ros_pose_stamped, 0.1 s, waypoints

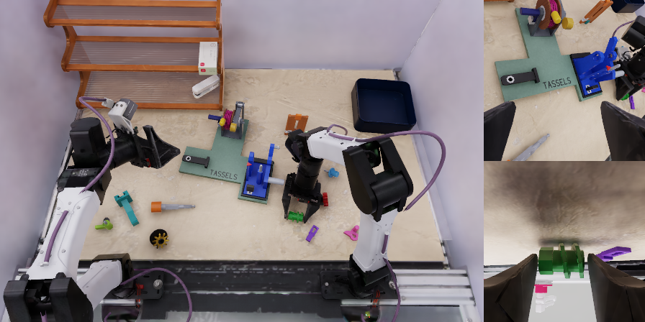R 191 -155 18, -37 10 -92, -26 -97 -1, 51. L 297 200 218, 67 -64 -36, -45 -74 50, 89. Camera -154 12 966, 48 -1 -88, 0 -100 1
right_pose: {position: {x: 0.1914, y: -0.1550, z: 0.0185}, orientation: {x: -0.972, y: 0.126, z: 0.194, w: 0.028}}
right_gripper: {position: 0.0508}
left_pose: {position: {x: 0.2971, y: 0.2000, z: 0.2184}, orientation: {x: 0.821, y: -0.084, z: 0.446, w: 0.347}}
left_gripper: {position: 0.0888}

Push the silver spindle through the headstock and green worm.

right_pose: {position: {x: 0.1915, y: -0.1598, z: 0.0335}, orientation: {x: -0.972, y: 0.132, z: 0.192, w: 0.028}}
right_gripper: {position: 0.0502}
left_pose: {position: {x: 0.2973, y: 0.2006, z: 0.2177}, orientation: {x: 0.820, y: -0.080, z: 0.449, w: 0.344}}
left_gripper: {position: 0.0896}
